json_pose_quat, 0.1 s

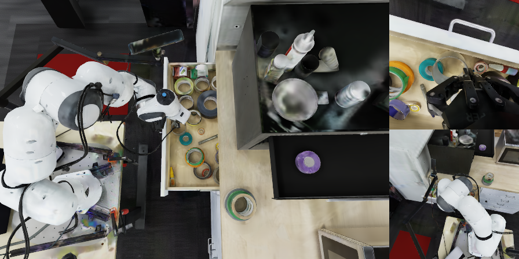R 388 360 -80, 6 0 -100, -23 97 -1, 2. Camera 481 37 1091, 0 22 -97, 100 -1 0
{"arm": {"position": [0.388, 0.360, -0.080], "rotation": [0.029, -0.117, 0.993, -0.002], "gripper": 0.002}}

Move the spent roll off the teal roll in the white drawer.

{"arm": {"position": [0.387, 0.364, -0.081], "rotation": [0.029, -0.105, 0.994, -0.002], "gripper": 0.000}}
